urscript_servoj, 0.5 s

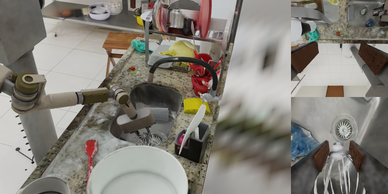R joints -27 95 -45 -109 -51 115, 607 12 -93, 20 32 -93, 86 40 32, 41. L joints -30 38 -105 -115 107 -56, 408 371 360, -1 -1 -100, -2 -100 1, 84. Camera 921 -913 912, -25 74 -62, 95 32 0
servoj([-0.4718, 1.6640, -0.7803, -1.8987, -0.8924, 2.0081]) # right
rq_move(129) # right
servoj([-0.5155, 0.6559, -1.8344, -2.0092, 1.8746, -0.9708]) # left
rq_move(0) # left

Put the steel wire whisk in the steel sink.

servoj([-0.4906, 1.6865, -0.7270, -1.8913, -0.8701, 1.9750]) # right
rq_move(255) # right
